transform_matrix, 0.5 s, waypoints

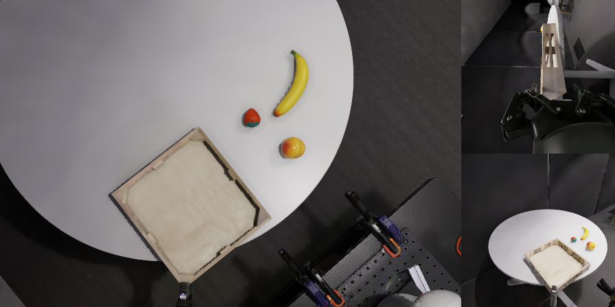R 407 328 25, 69 -73 0, -1 0 -100, 84. Camera 458 139 1480, 8 -7 -99, -65 -76 0
matrix: -0.726 -0.010 0.687 0.407 -0.687 -0.004 -0.726 0.328 0.010 -1.000 -0.004 0.025; gripper: 0.084

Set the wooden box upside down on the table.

matrix: -0.716 0.003 0.698 0.416 -0.698 -0.005 -0.716 0.325 0.002 -1.000 0.006 0.029
